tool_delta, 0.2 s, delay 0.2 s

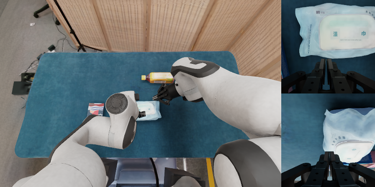R 73 751 278, -69 72 -6, 8 0 -100, 2. L -43 740 171, 11 99 10, 99 -12 5, 4. Camera 867, -2 93 38, 100 2 0

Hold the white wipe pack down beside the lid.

R500500500500500500498 L496526504508504499496
